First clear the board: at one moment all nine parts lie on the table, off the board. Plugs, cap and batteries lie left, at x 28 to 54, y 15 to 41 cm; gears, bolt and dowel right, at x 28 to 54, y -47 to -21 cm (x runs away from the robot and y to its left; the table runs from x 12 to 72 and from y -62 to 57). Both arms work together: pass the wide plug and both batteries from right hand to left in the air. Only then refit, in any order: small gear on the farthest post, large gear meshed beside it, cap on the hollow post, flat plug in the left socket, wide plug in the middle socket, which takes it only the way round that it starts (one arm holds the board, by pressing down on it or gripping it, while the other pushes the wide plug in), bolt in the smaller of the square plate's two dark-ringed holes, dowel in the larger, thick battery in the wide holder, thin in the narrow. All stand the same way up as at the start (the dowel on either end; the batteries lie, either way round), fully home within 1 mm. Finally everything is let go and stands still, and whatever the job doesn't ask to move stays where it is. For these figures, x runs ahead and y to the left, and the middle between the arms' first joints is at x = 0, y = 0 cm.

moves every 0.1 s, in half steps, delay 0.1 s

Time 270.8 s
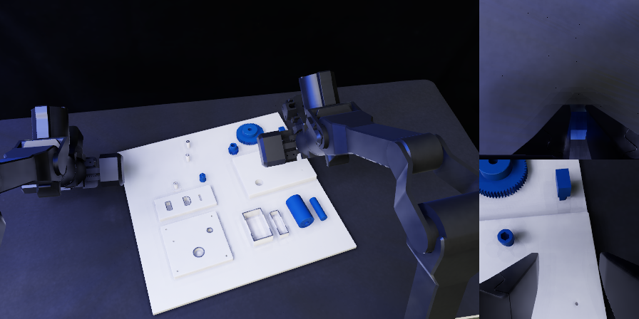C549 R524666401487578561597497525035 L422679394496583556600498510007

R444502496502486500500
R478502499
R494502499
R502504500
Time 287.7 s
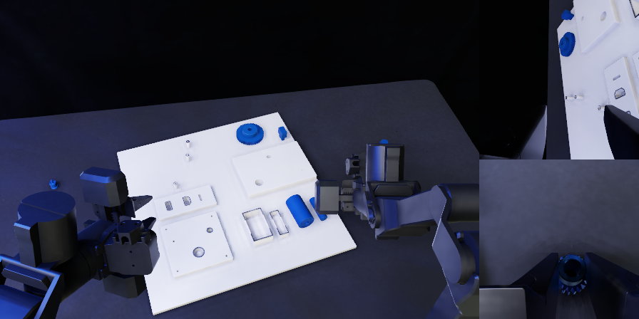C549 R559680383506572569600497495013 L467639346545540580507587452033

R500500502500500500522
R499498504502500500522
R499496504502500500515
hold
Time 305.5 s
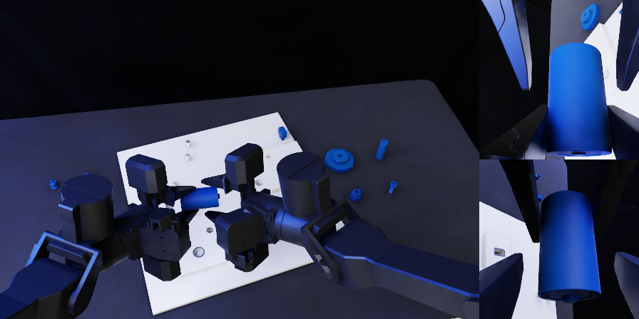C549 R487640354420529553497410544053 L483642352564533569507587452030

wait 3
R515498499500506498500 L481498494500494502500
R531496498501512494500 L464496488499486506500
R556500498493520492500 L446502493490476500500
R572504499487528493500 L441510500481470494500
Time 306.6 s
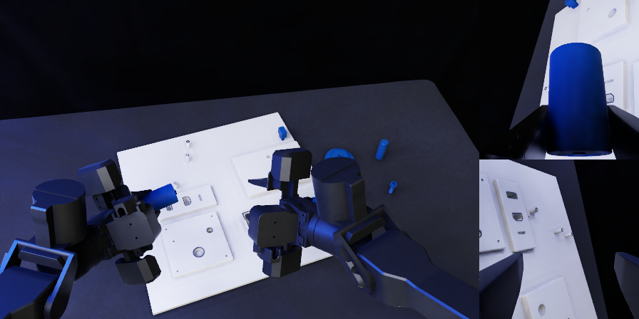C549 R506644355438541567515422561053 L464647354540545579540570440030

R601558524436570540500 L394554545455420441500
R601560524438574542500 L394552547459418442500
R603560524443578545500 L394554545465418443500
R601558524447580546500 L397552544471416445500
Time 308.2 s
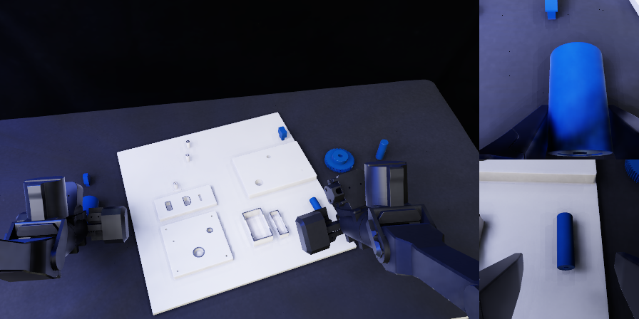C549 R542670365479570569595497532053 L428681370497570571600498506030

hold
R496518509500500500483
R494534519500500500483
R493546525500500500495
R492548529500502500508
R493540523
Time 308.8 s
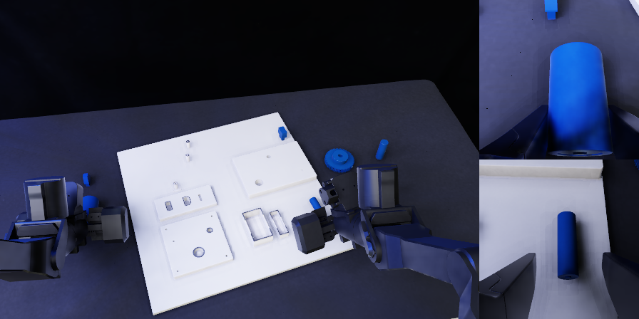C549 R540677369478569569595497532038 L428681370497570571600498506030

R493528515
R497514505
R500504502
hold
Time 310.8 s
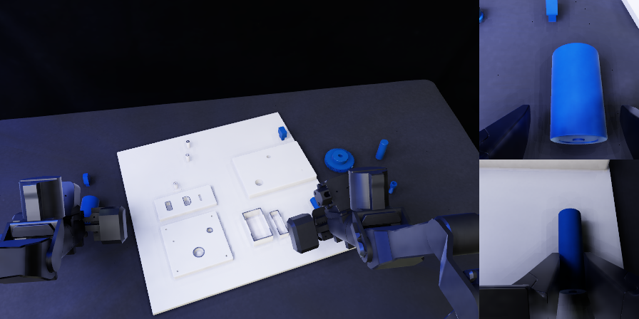C549 R540680371478569569595498532012 L428674366497570572600498506052

R498444500 L521424451505518513500
R497426497502498498500 L535438458508534522500
R473424490510482490500 L558446467514554540500
R453432482520466484500 L572448470520568551500
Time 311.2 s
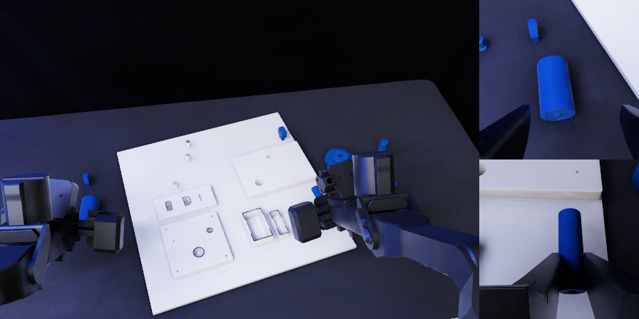C549 R538668370477568569593495536012 L435661357504566575598512484052

R418440470534440473500 L584448469528576559500
R397444464546424465500 L584442469534578562500
R384446457555418461500 L589442468537578565500
R384446457559420463500 L589442468542576564500
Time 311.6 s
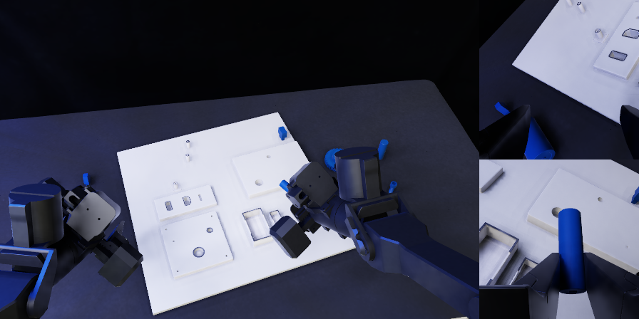C549 R519656365456555571562462568012 L451650351523553581562557446052

R384446457564422467500 L580448470543568556500
R387446456566424469500 L573454473543560550500
R396448460565436475500 L551466480531542535500
R407456464559446480500 L536476485521528525500
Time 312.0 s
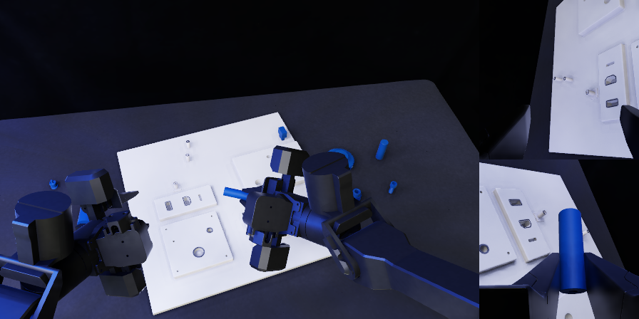C549 R497645357430538560513423563012 L465641347542542581513585449052

R434466476544462487500 L515488495510512510500
R454478484530474492500 L507496497503504503500
R479490493513488497500
R493496496
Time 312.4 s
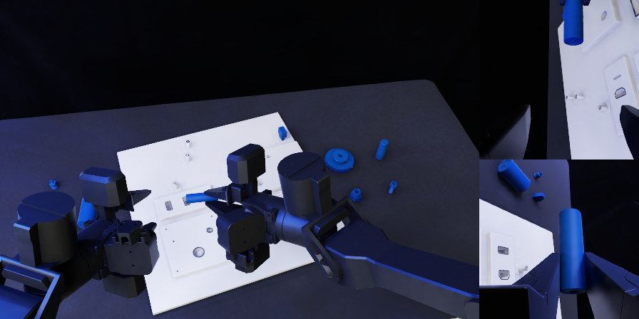C549 R487641354420530553497411545012 L467639346545540580507587452052

hold
hold
hold
L517502506500506498483
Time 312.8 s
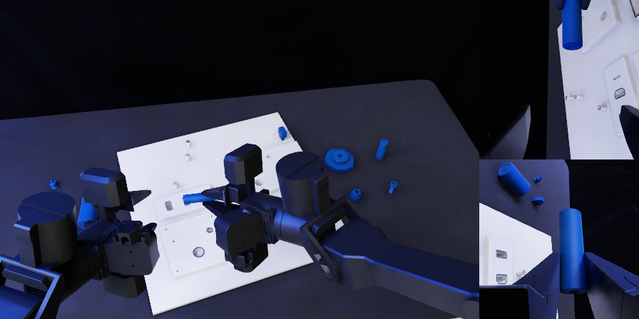C549 R487641353420530552496411545012 L467639346545540580507587452052

L532504513501512494483
L547504518502516490493
L553504519502518490508
L551504519502518490500
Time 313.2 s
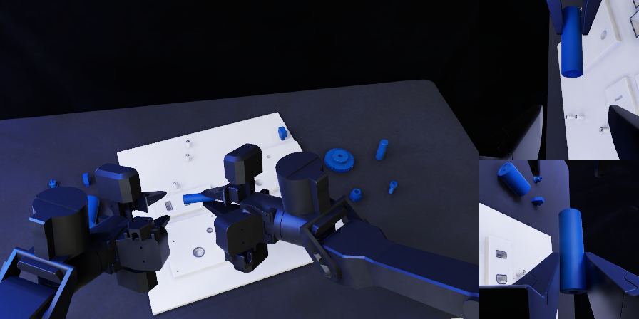C549 R486641353420530552496411545012 L473640349552538576507587452035

L547504518502518492500
L536502514501512494500
L525502509501508496500
L511502504
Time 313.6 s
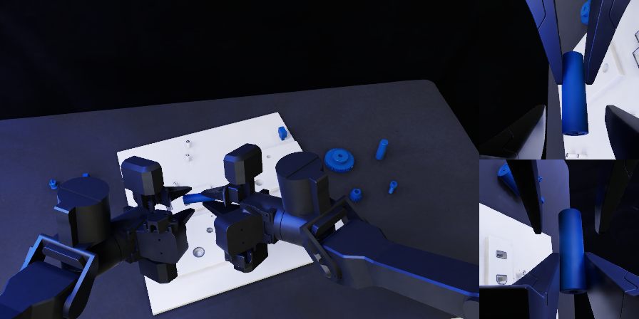C549 R486641353420530552496411545012 L482642352562534571507587452034

L503500503
hold
hold
L500498500500500500474
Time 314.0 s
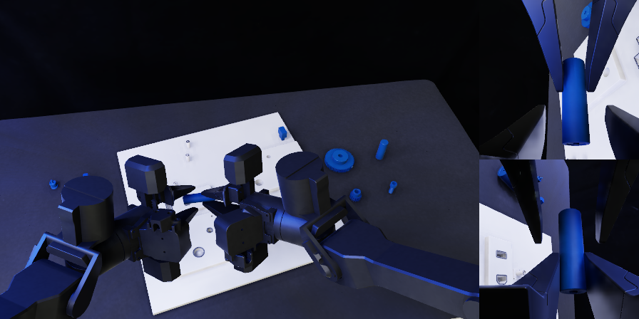C549 R486641353420530552496411545012 L482642352563534570507588452034

L500498500500500500474
L500500500500500500487
hold
hold
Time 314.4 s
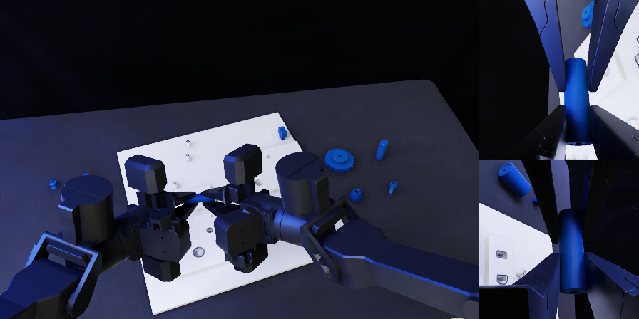C549 R486641353420530552496411545012 L482641352563534570507588452012

hold
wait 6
R500500502502500500523
R500500500500500500523
R500502500500500500514
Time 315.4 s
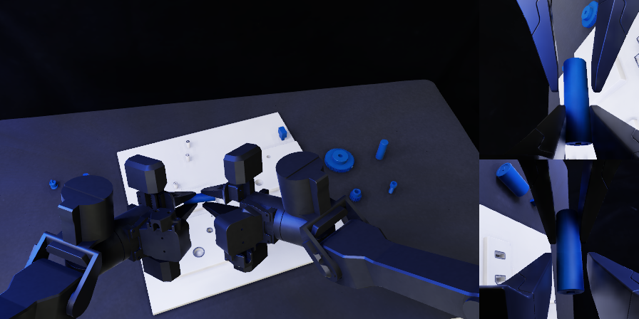C549 R486640353420529552497410544038 L482641352563534570507588452012

hold
hold
hold
hold
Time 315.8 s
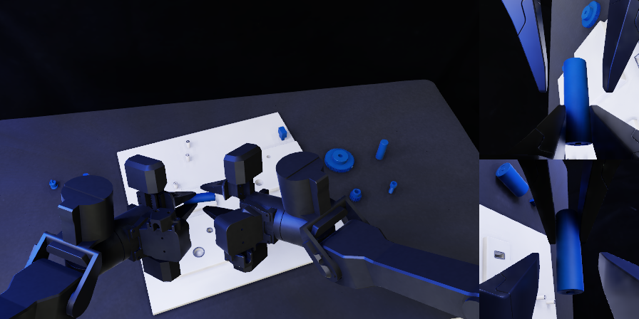C549 R486640353420529552497411545034 L482641352563534570507588452012

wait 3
R521496498501508496500 L479498493500494502500
R544494497500516492500 L460496487499486506500
R563498513491528494500 L436504495488472499500
R569506529482534498500 L426514503479462492500
R564520565467544511500 L404530518465446472500
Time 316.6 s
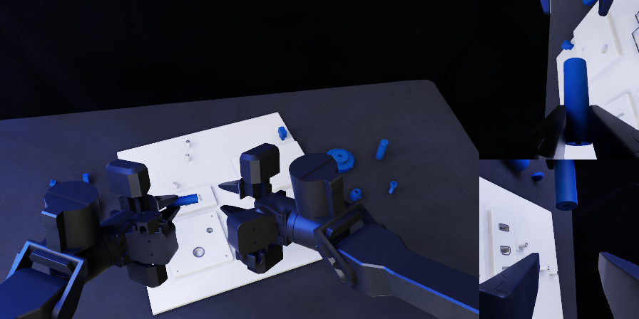C549 R497641355431535563501413550034 L471642351550539577516584447012

R558532594454552523500 L391544530457436460500
R556540614448558532500 L378552535455424450500
R558544621446560533500 L374552537458420446500
R560546621449560536500 L371550538465418445500
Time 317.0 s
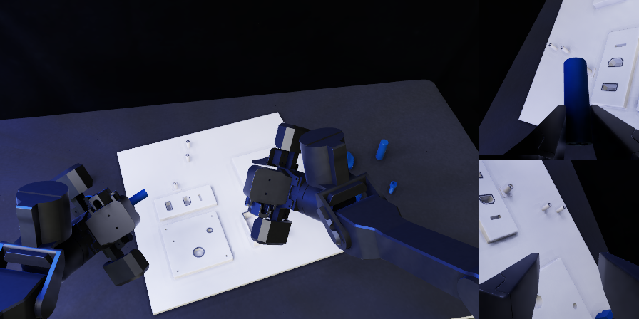C549 R509649376450548572539438568034 L449652357523552582566554448012

R560544621451562539500 L371552538469416444500
R560546621453562539500 L374552537475416444500
R558546621455560539500 L372552536479414444500
R554544612462556537500 L391554532485426454500
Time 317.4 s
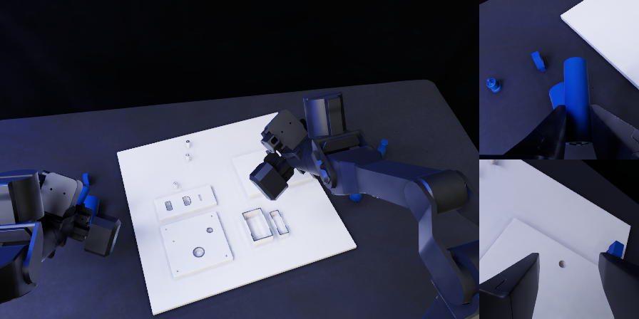C549 R521659399468562572579475557034 L424662364497564576599515492012

R548542602466550534500 L410554528489440463500
R530534572479534522500 L447562517494466478500
R516526548489520512500 L473566511498482489500
R506514522495508505500 L493564503498494498500
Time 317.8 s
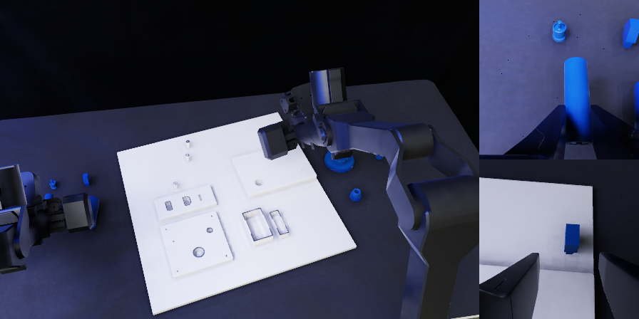C549 R527667414476569568593497536034 L412675368487570570598498521012

R502502509 L498554502
L498536502
L500522500
L500508500
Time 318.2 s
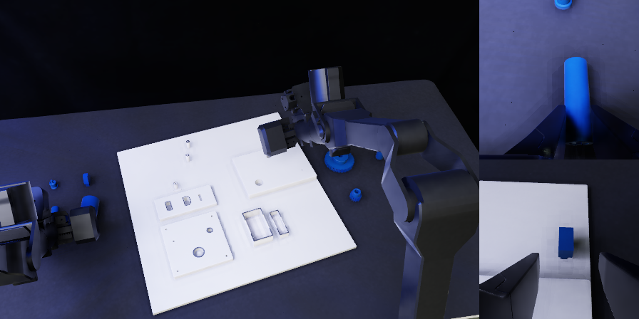C549 R528667415477570568594498534034 L412682368486570570598498522012

L500504500
hold
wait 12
R496516509502502500500
R494534519502504500500
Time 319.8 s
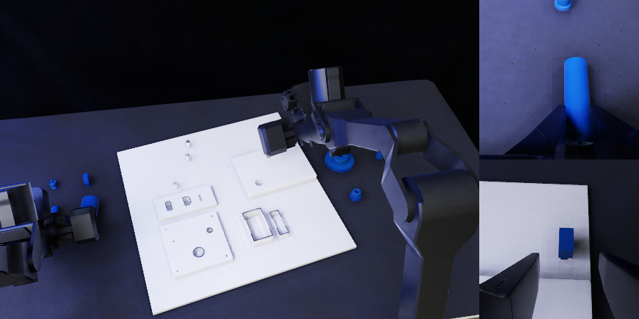C549 R527668416476569568594498535034 L412682368486570570598498522012

R491546525500506500500
R490548529
R493536523
R494524517
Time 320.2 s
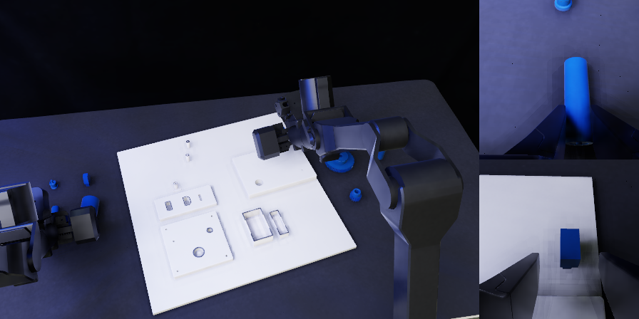C549 R525676420478569569595498532034 L412682368486570570598498522012

R498512508
R500504502
hold
hold
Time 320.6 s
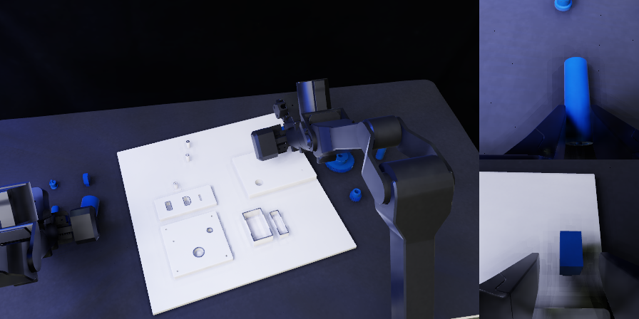C549 R525678421478569569595498532034 L412682368486570570598498522012

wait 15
R500500500500502500473 L500504500500500500523
R502498500500502500473 L500504500500500500523
R500500500500500500486 L500504498500500500514
L497504497
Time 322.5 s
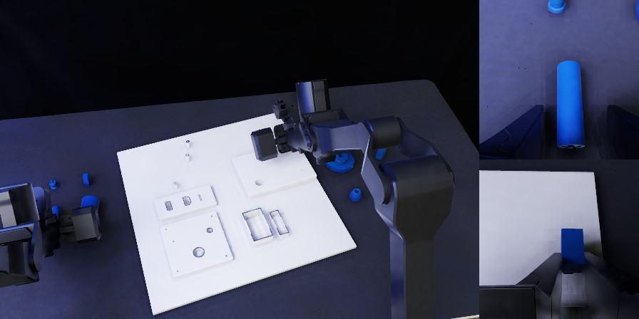C549 R525678421479569569595498531009 L412682368487569571598497521035

hold
hold
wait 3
L502482488
L505466477
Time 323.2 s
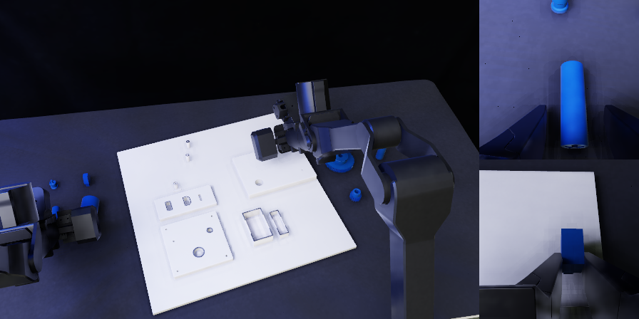C549 R525678421479569569595498531009 L412682367486570570598498522033

R500482500 L510434463
R500466500 L516408454504504501500
R497438495502496498500 L534410456504518511500
R496422491502494498500 L547424463506532522500
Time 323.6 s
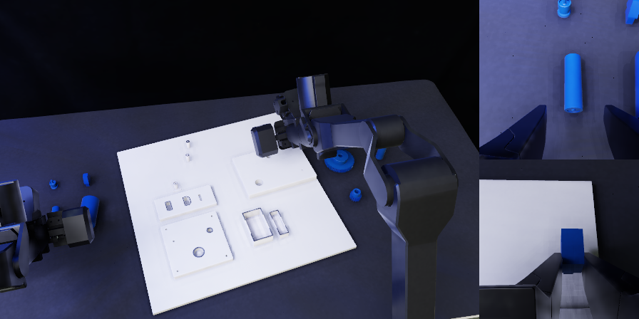C549 R525673421479569569595498532009 L415668358486570570598500520033

R480428461510480490500 L577436473511558537500
R465442435520468484500 L599440478516576550500
R445460404530452474500 L617438480522590562500
R437462391537444469500 L623434477529594567500
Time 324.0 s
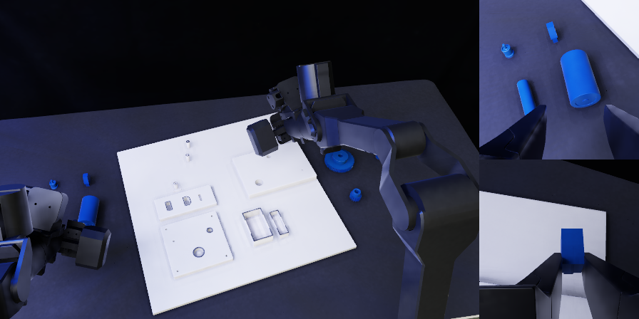C549 R520661412472565571588487546009 L429658353499563578594526480033

R433466383542440468500 L626434476534592569500
R433466382544438468500 L626432476541590568500
R433466382545440471500 L615438477542580560500
R433464382549440472500 L607442478544572554500
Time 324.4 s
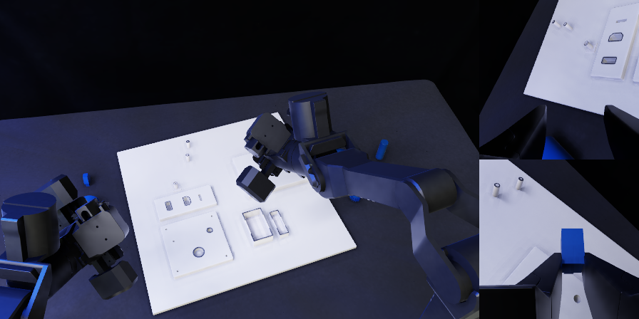C549 R505652387451550571551450570009 L455646348530548582537573443033

R433464382553440472500 L577456484535552538500
R433466382555440473500 L552466488526536524500
R437468391552444478500 L524480495512516509500
R444472400549450482500 L511488498505506503500
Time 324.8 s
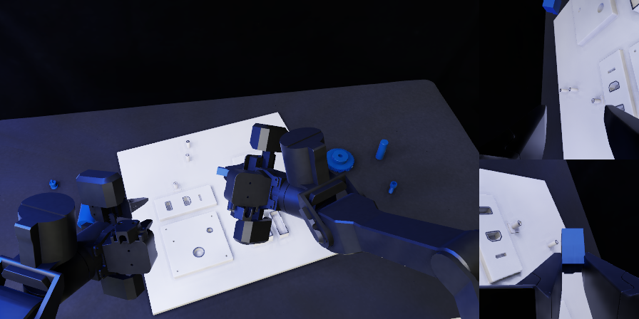C549 R494645367432537563516424563009 L466641346543542580508586450033

R462478429535464489500 L504492501
R474484451524476493500 L504490501
R488492479513490499500 L504490501
R496498491504496499500 L502490500
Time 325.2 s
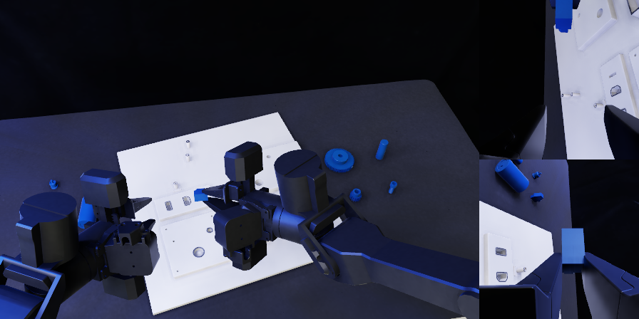C549 R486641353420529552497411545009 L466640346544541580507587451033

L502494500
hold
hold
hold
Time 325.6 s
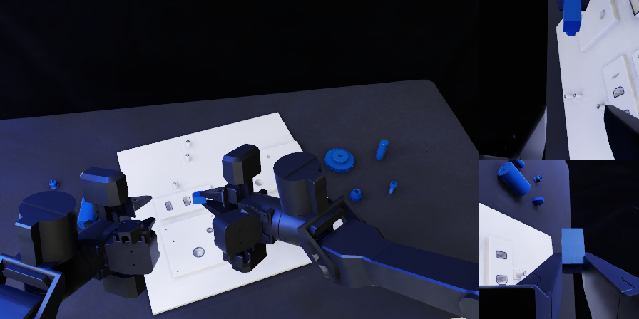C549 R486641354420529552497411545009 L466639346544541580507587452033

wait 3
L517504506501506496500
L534506513501512494500
L547508520502518492500
L552508523502520490500
L553508521502518490500
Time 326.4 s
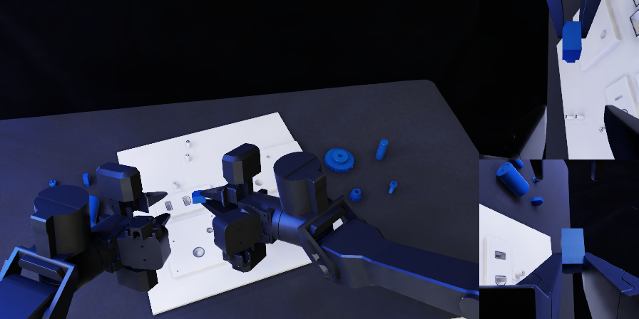C549 R486641354420529552497411545009 L475641350554537575507588452033

L549506521502516492500
L536504514501514494500
L525502509501510494500
L513502505
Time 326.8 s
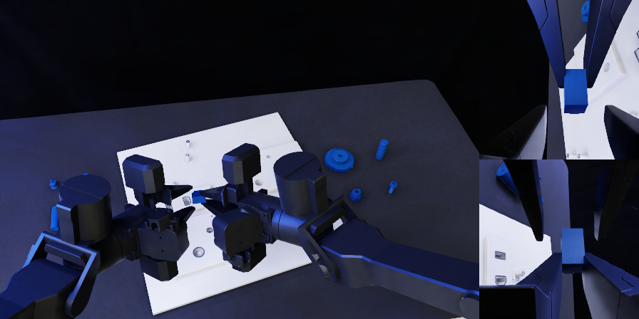C549 R486641354420529552497411545009 L482642353562534571506588452033

L504500501
hold
hold
hold
L500500500500500500474
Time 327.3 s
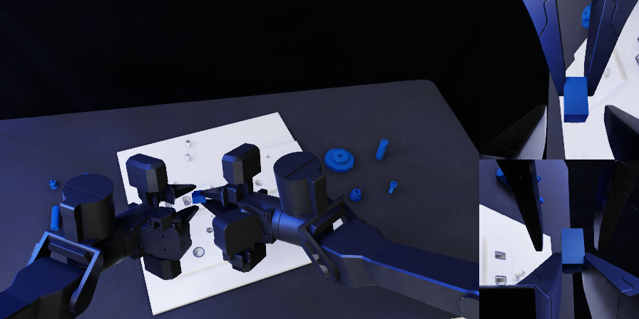C549 R486641354420529552497411545009 L483642353563533570507588452033

L500500500500500500474
L500500500500500500487
hold
hold
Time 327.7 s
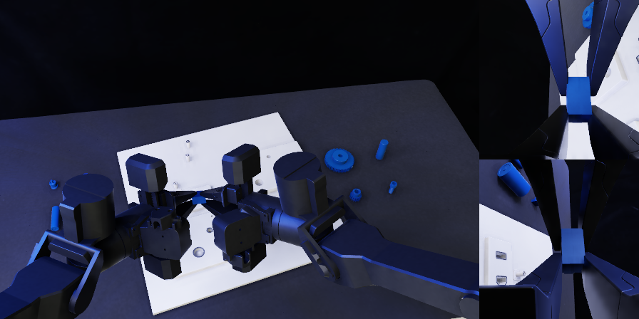C549 R486641353420530552496411545009 L483642353563533570507588452009

hold
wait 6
R500500500500500500523
R500502500500500500523
R500502500500500500515
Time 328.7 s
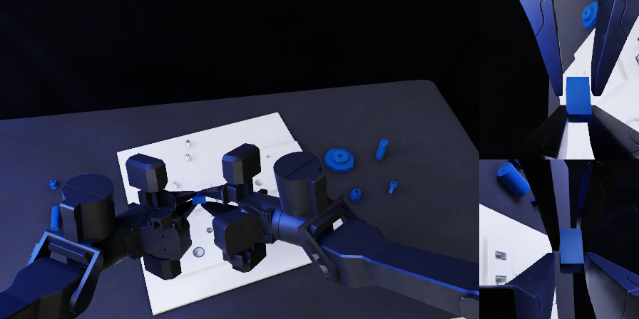C549 R486641354420529552497411545026 L483642353563533570507588452010

hold
hold
hold
hold
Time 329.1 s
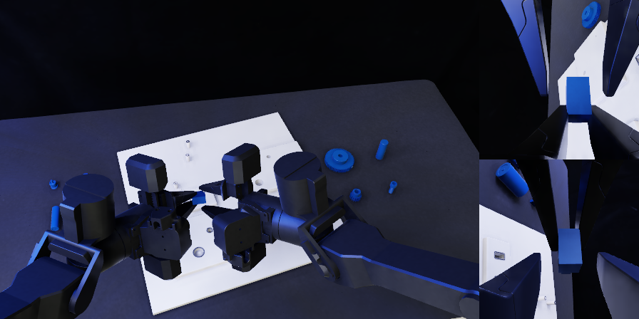C549 R486641354420529552497411545032 L483642353563533570507588452010

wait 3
R521496498501508496500 L479498493499492504500
R544492497501516494500 L456496485498484508500
R567502502487528493500 L428510485484472499500
R578510506475536495500 L411524487472464488500
R582528517452550506500 L390540489457452470500
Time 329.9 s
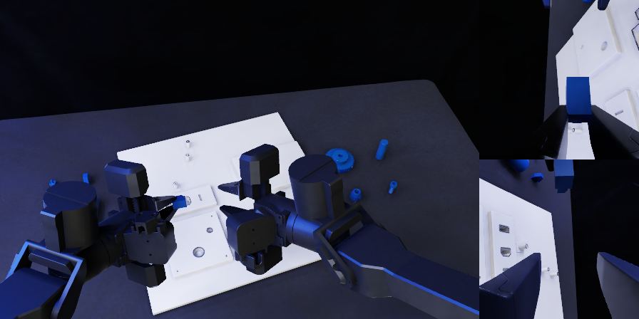C549 R498641354431537562501415552032 L470643350551540576517582446010

R582540526435560517500 L373552489447440460500
R589550533427572525500 L365558490445430450500
R595554534425580527500 L363558489450426446500
R597556535429588528500 L363558489455422443500
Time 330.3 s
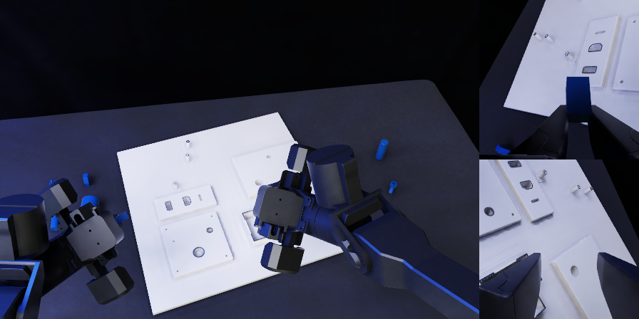C549 R516651359457561566543449575032 L445654347529555578566548442010

R595554534433592527500 L363558489458418440500
R593556532439594526500 L380560489467426446500
R591554532444596525500 L393560492474432451500
R571560533459576518500 L436566495484458470500
